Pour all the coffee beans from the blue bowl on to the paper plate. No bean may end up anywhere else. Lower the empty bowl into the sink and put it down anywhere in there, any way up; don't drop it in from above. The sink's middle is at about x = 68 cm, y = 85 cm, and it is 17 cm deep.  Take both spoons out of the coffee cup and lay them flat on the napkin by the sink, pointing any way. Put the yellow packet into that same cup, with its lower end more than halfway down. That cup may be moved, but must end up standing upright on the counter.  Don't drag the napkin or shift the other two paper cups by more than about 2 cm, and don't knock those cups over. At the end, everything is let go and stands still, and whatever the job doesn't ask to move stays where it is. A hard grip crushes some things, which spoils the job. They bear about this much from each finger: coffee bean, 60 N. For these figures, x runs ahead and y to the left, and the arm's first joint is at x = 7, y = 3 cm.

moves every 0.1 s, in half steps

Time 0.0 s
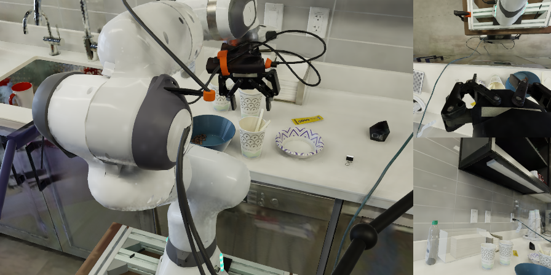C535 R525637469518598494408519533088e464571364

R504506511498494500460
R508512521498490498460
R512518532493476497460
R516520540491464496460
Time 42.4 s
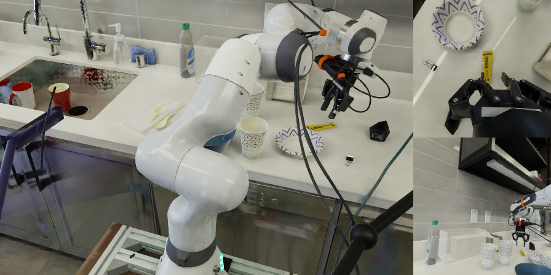C535 R600686542472595491475502597052e532599469

R520512506
R518516507501498506500
R517518505501498506500
R519520502501498506500
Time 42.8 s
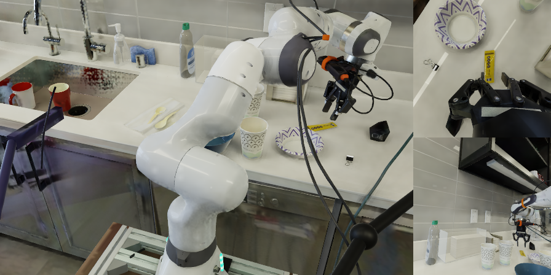C535 R600687540469595490475502597052e534601469

R521520502501498506500
R521520502503498506500
R518522507
R514524510
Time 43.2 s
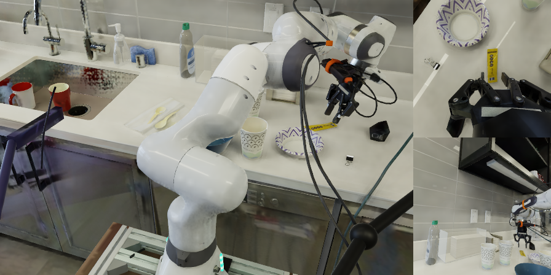C535 R602689539467594490475502597052e536604468

R511526512
R509528515
R509528515
R511530516
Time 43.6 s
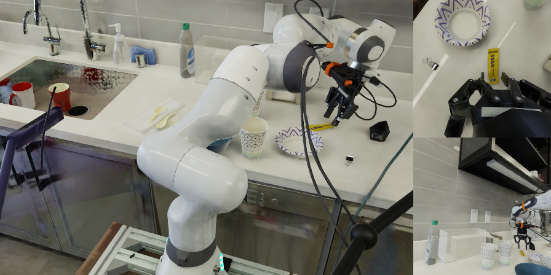C535 R602691538466593489475502597052e536605468

R513526516
R514524518
R516522517
R516522517506498497500
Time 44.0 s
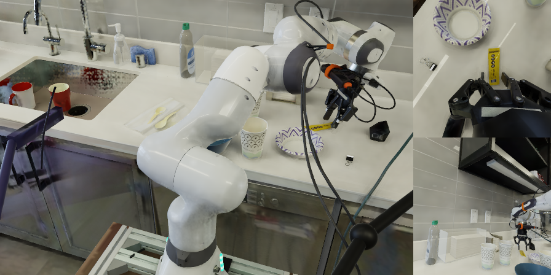C535 R601693538465593489475502597052e537606469

R516522517506498497500
R516522517
R516522517
R516522517
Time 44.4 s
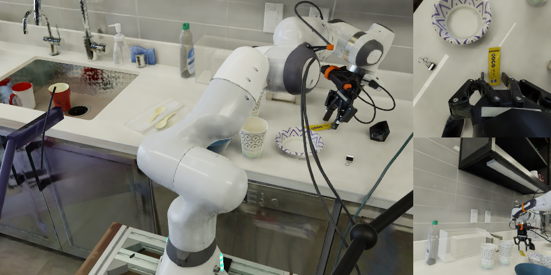C535 R602694538465593489475502597052e537606469

R516522517
R516522517
R516522517
R516520517
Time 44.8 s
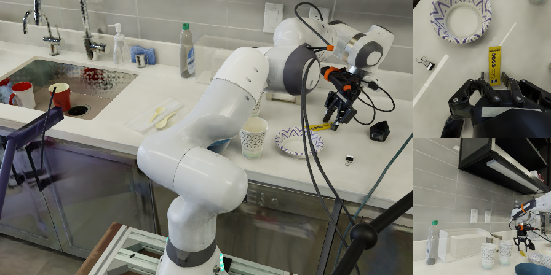C535 R602696538466593489475502597052e537607469

R515516515
R515514515
R513514516
R513512514
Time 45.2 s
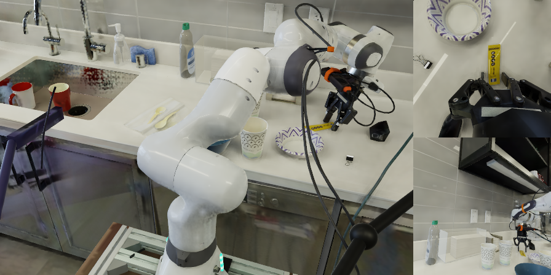C535 R602697539466594490474501597052e537607469

R508510511
R505508507
R503508504
R500508502
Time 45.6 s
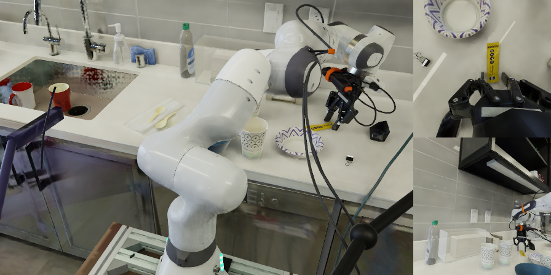C535 R603697540467594491474500597052e538609469

R500508502
R500500500
hold
hold
